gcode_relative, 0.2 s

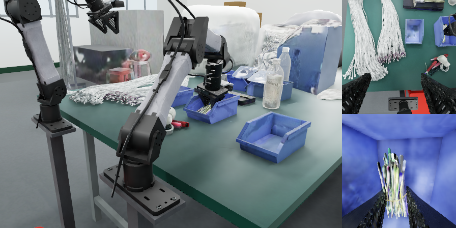R 498 -42 32, 18 20 -96, 4 -98 -20, 35. L 279 300 313, 48 -2 -88, -3 -100 1, 94. Camera -289 -683 357, 63 70 -33, 74 -67 0

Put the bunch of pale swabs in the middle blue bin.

T1 G91 G1 X1.1 Y-1.2 Z0.4 A0.0 B0.0 C0.0 S29.1
